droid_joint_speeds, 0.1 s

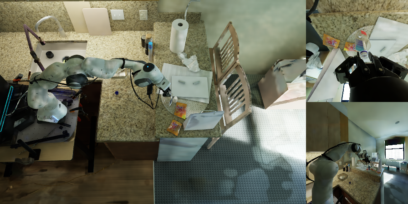R joints 6 47 -4 -71 1 144 9, 859 31 284, 42 -3 -91, 8 100 1, 41. Camera 691 -721 1641, 3 45 -89, 100 -5 1

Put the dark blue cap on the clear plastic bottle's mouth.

[-0.01, -0.38, 0.05, -0.19, 0.06, -0.42, 0.03, 0.47]
